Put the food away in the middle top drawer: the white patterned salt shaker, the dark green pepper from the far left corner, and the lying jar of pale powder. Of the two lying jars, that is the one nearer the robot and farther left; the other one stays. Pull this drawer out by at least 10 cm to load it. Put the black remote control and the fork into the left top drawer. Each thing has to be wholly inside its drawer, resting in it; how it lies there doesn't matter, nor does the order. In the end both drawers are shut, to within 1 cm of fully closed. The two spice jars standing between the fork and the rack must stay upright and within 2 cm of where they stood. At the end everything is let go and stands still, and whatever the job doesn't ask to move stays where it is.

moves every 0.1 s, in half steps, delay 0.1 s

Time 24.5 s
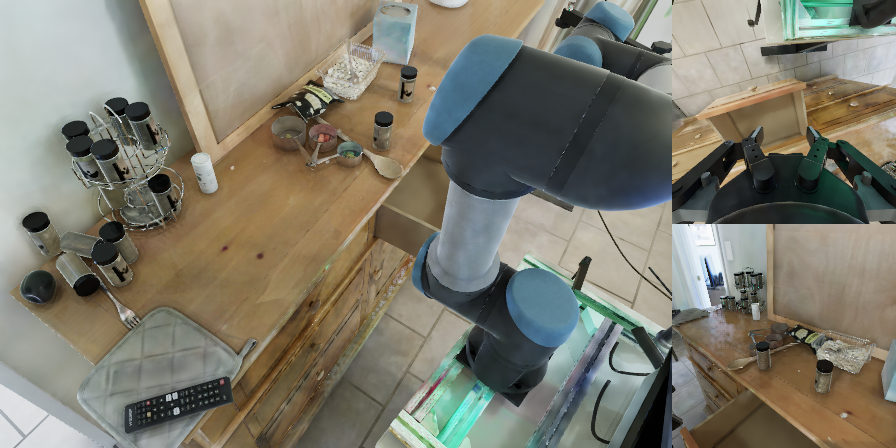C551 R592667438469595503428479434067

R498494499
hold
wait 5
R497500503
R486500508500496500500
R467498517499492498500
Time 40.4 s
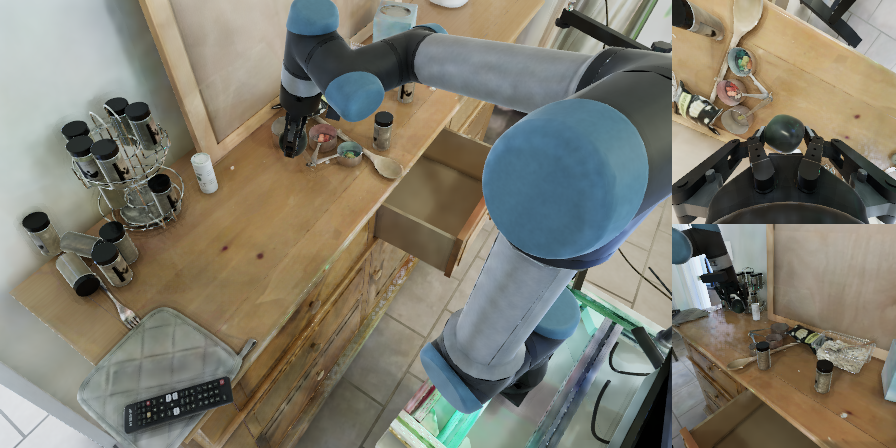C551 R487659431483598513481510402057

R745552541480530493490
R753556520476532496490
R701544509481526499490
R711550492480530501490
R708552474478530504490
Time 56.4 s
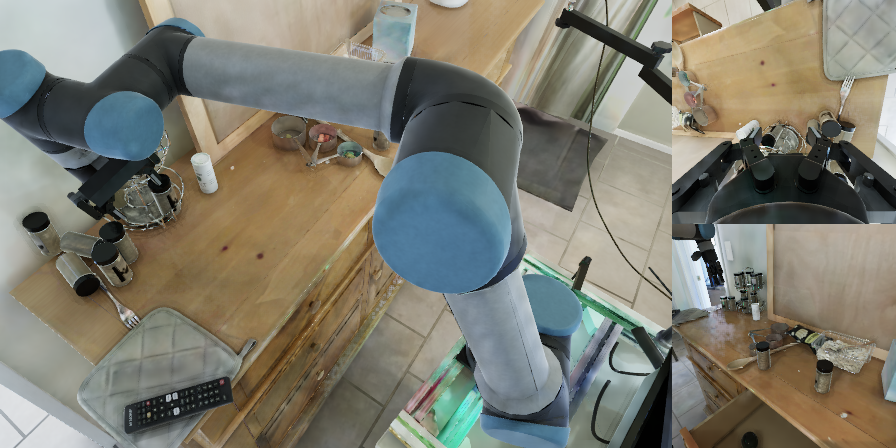C551 R411650379510595529437528427071

R309626428522492498500
R320640415523492500500
R333646408521492501500
R364628416517492502500
R407592438513494501500
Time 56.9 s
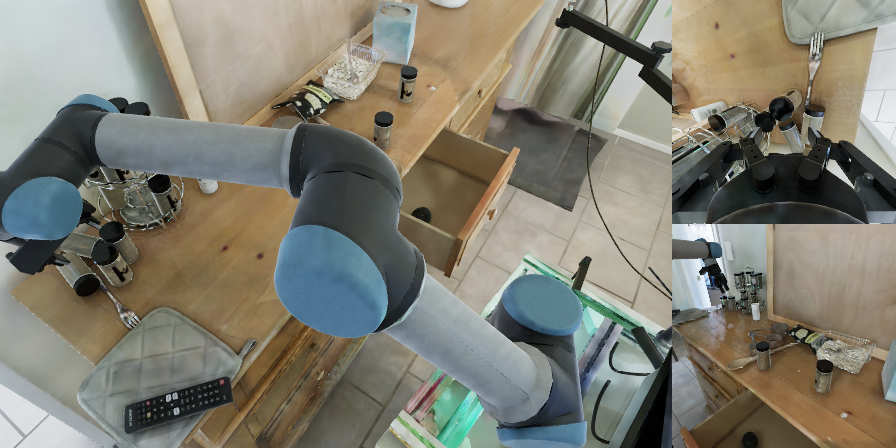C551 R386668369510592539440536428071

R446556460508496500500
R472530479
R487514489
R495506495
R497502497
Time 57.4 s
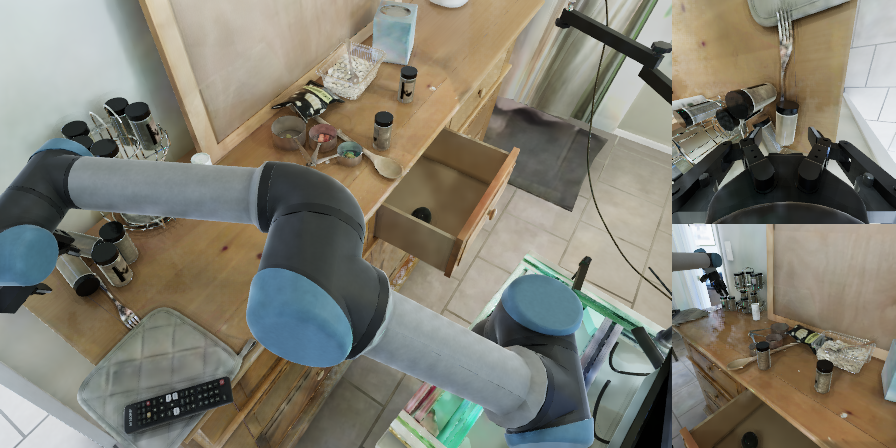C551 R377677363509590543442540429071

hold
hold
hold
hold
hold
R500510506498502501486
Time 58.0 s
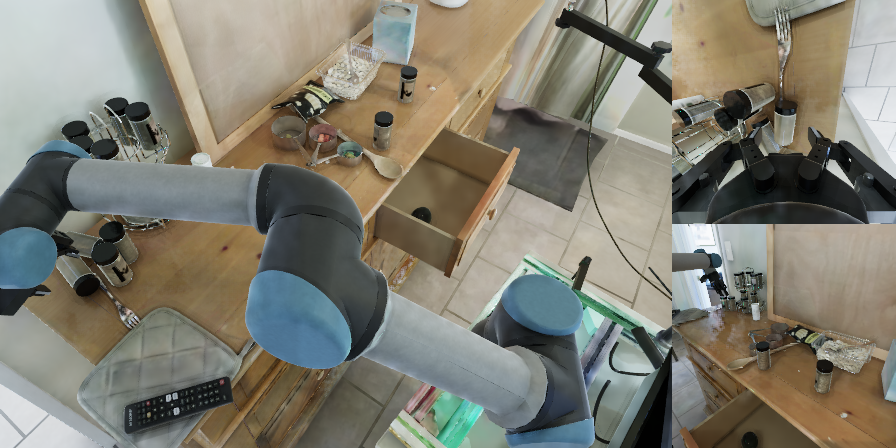C551 R376677363509590543442540429071

R499520513498504501486
R497530519498506501486
R500538523
R500544525500504500495
R503546526
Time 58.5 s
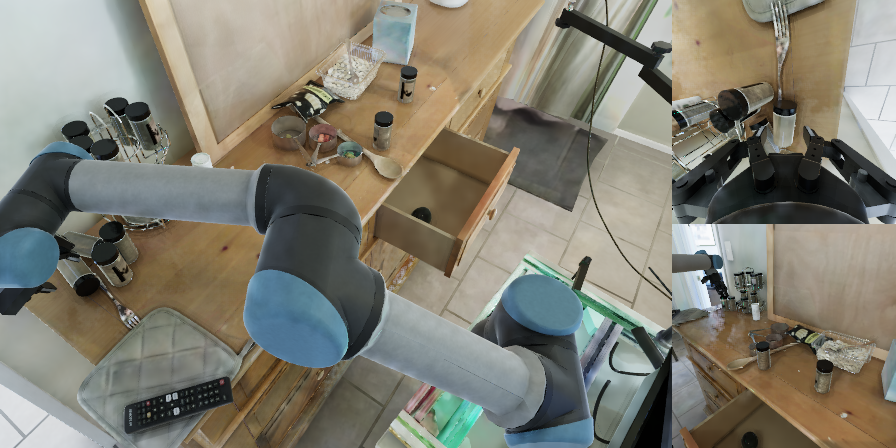C551 R376680364509590542441539430058

R505548526
R507550527
R506542523
R505532519
R504522514
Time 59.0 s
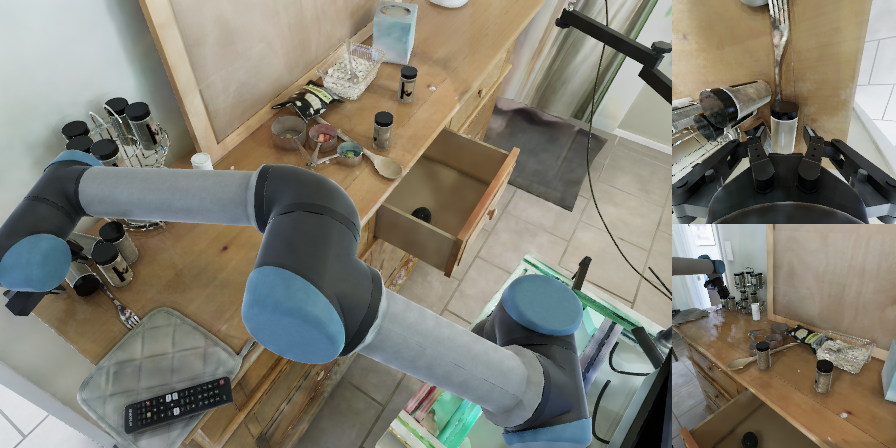C551 R376686367509590543440539430058

R503514510500500500460
R504510507500500500460
R503506505500500500460
R503502505
R501498504500500500460
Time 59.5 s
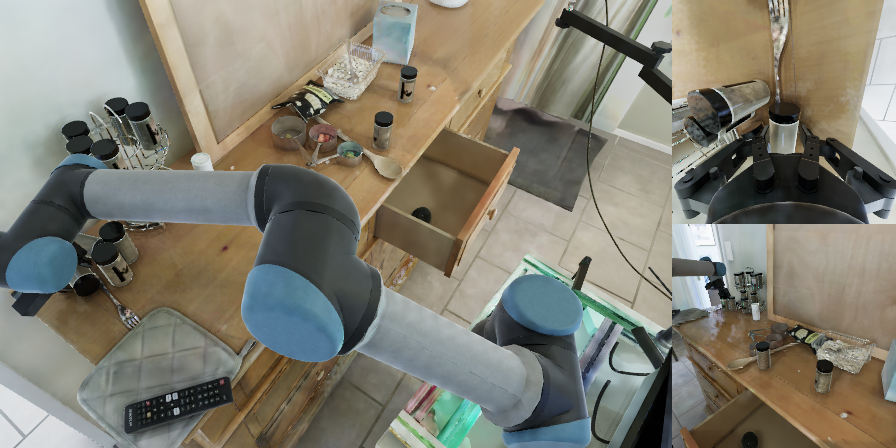C551 R377688368509590543440539430044

R500492500500500500460
R500492500500500500460
R500492500500500500460
R500492500
R500492500
R500492500
R500492500
R497482497
R494470493
R489460490
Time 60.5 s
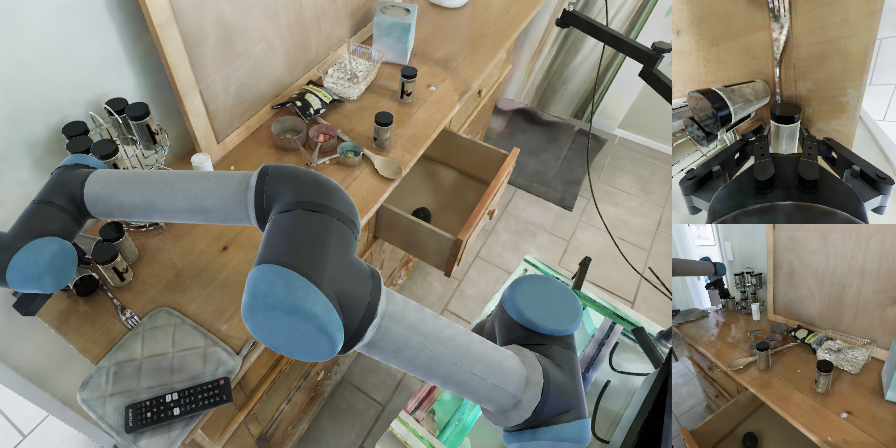C551 R377688368509590543440539430040

R486454487
R483450484
R485454483
R485454483
R485452481
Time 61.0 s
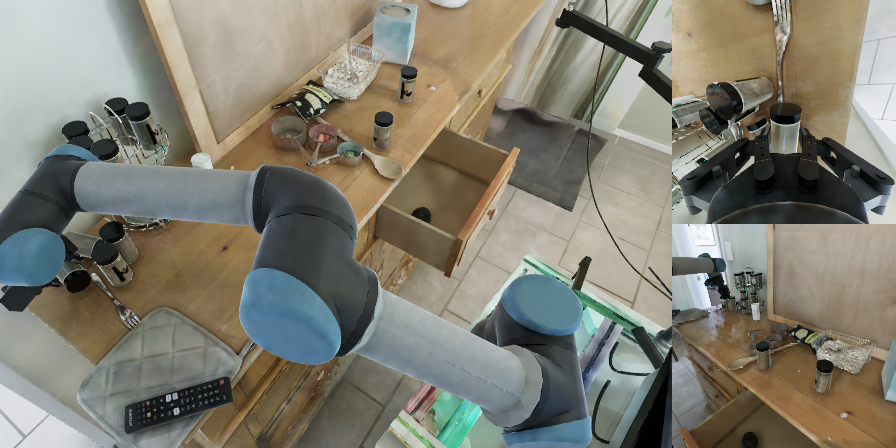C551 R375682367509590543440539430040

R483452482
R482450480
R482448480
R485454481
R490464484
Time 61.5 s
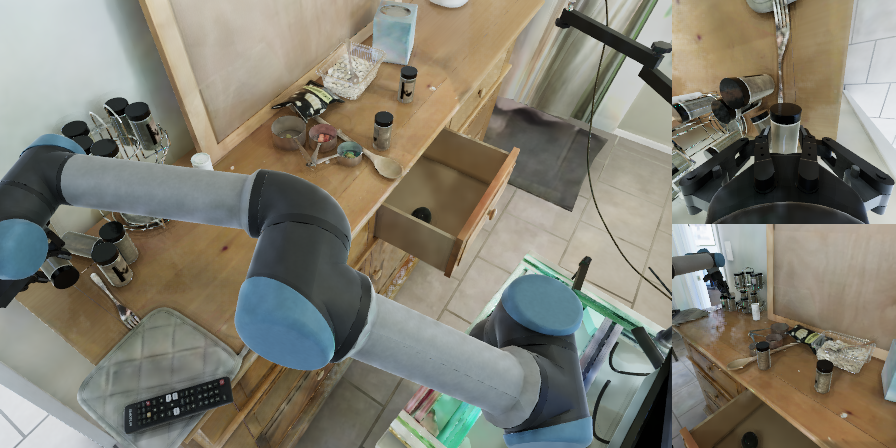C551 R373675365509590543440539430040

R493474487
R495484489
R497488490
R497490490
R498492492
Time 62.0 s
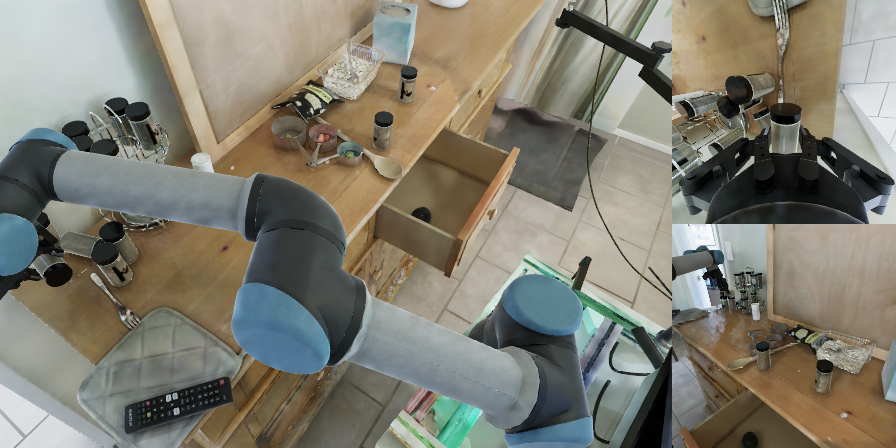C551 R372673365509590543440539430040

R498492492
R498496494
R501498496
hold
hold
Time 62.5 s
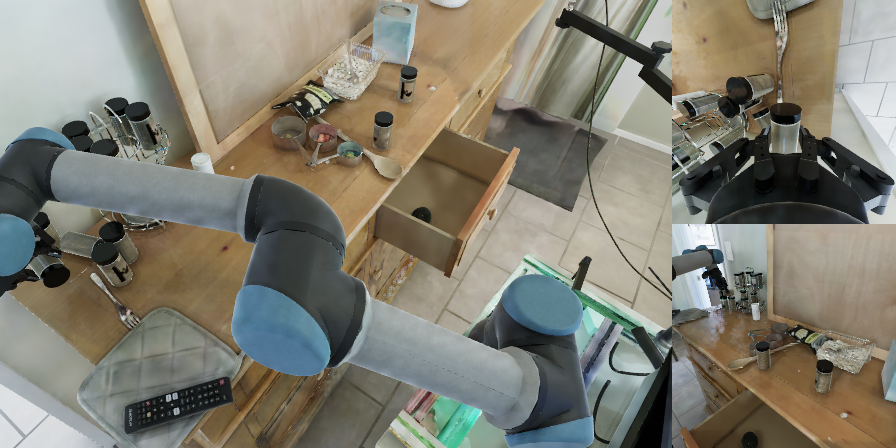C551 R372672364509590543440539430040

hold
hold
R501496502
R501494502
R501494502
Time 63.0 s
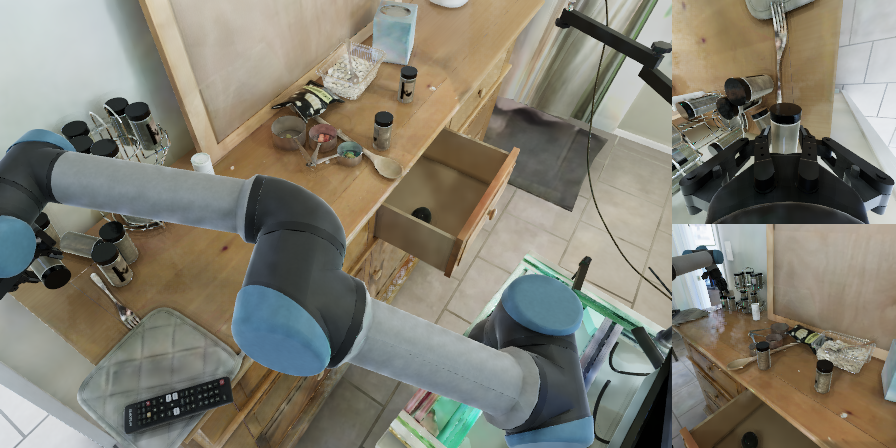C551 R372673364509590543440539430040

R499496502
hold
hold
hold
hold
hold
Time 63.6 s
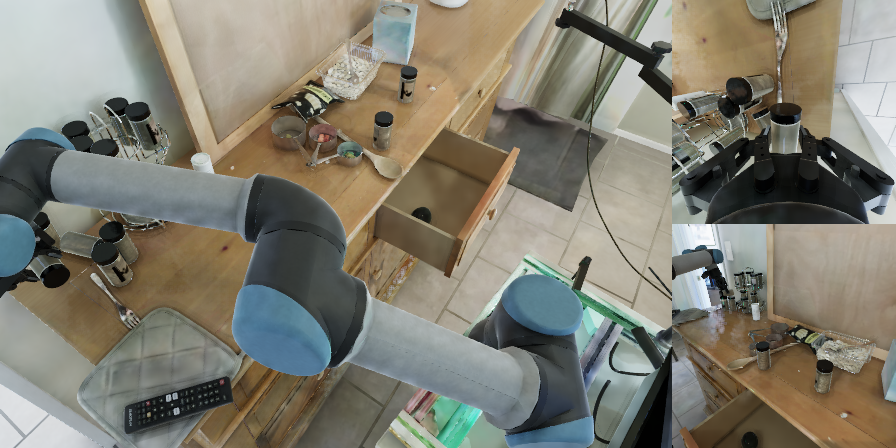C551 R372672364509590543440539430040

hold
R501504502
R501504502
R502506499
R507498502
R523478510498504499490
R549450520494508500490
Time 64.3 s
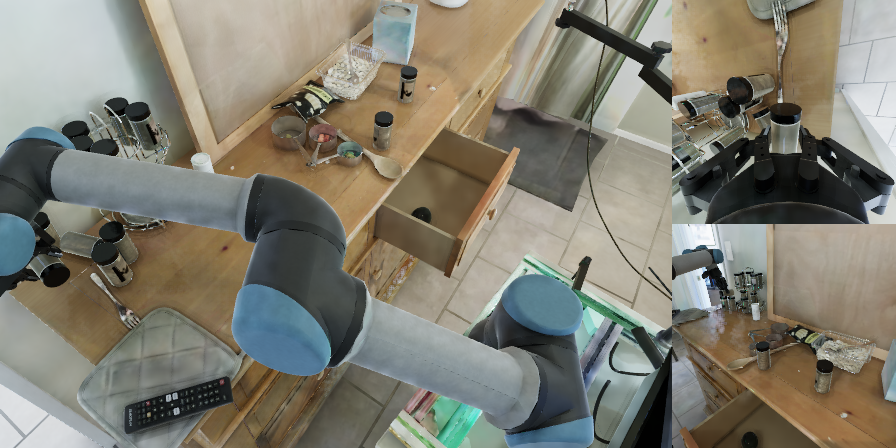C551 R372672364509590542440539430040

R583414532489512499490
R620386539485516500490
R655370540484518500490
R684364538482520501490
R704368529480522501490
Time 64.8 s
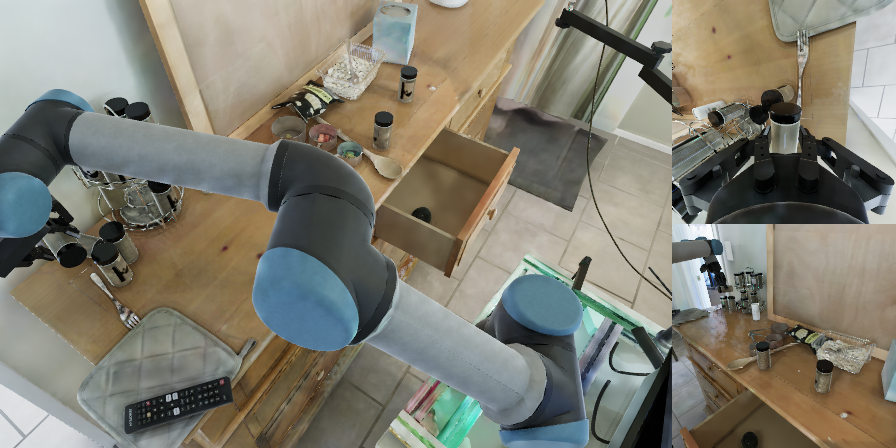C551 R387659369513593536436535432040

R710382521482522503490
R703400511482520503490
R680422502486518502490
R640444498488514503490
R594464496492510502490
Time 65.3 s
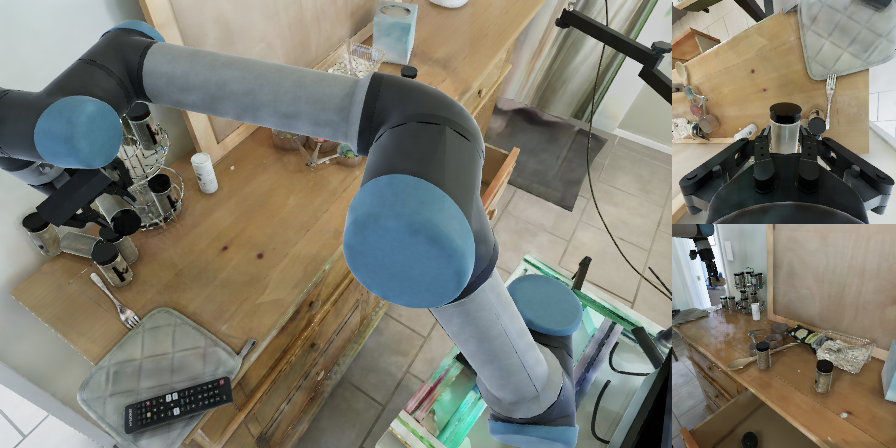C551 R414644372516595526429529436040

R557478495496506501490
R530486496
R516490498
R508494498
R506494498
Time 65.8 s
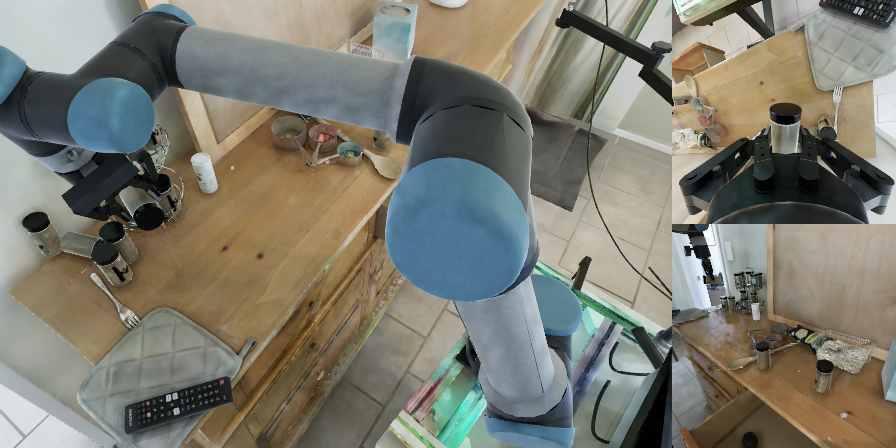C551 R423641372516596524427528437040

R504496499
R504496499
hold
hold
hold
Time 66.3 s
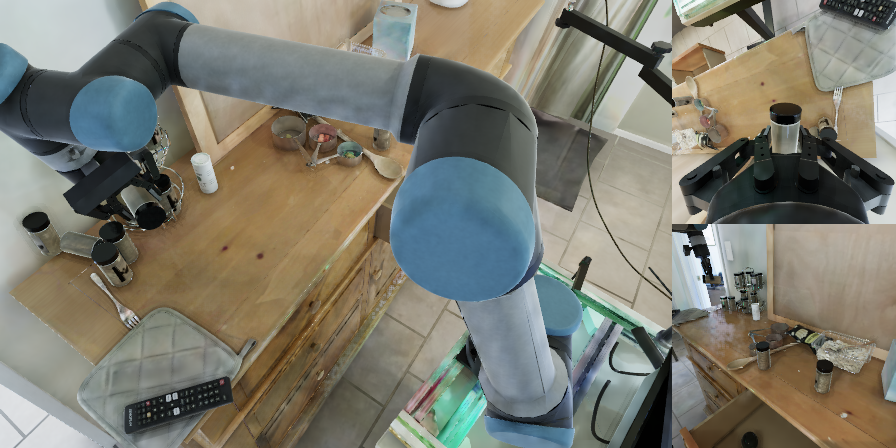C551 R424641372516596524427528437040

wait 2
R500502506
R508502521498500499490
R520504546495498497490
R537506577493498496490
R558508609488496495490
R578510639484494494490
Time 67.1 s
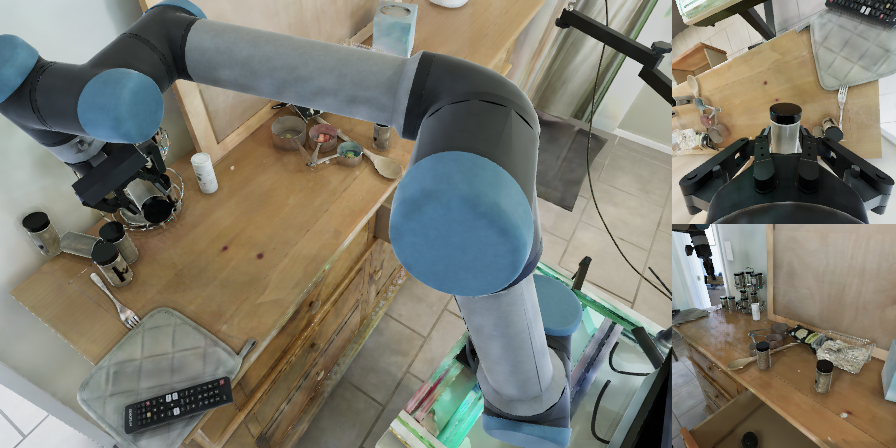C551 R426641377517596522427527437040

R601512664481494492490
R625514684478492493490
R649518698476492494490
R674520706472492495490
R639516660479494497490
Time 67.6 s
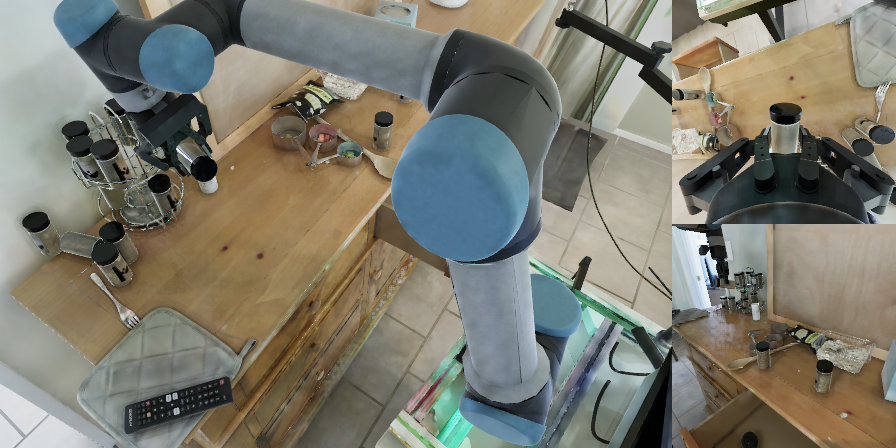C551 R442643402520597513431523432040

R657516657477492500490
R678518656474492503490
R711520664470490506490
R672518628476492504490
R692520625475492509490
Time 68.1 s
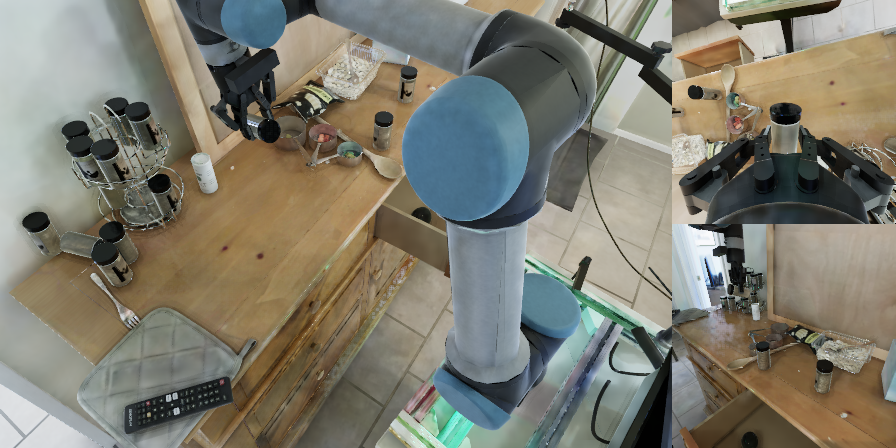C551 R471646429520598499434512426040

R711522618476492512490
R739526615475490517490
R695520587481492513490
R709522577480492518490
R718524565480492520490
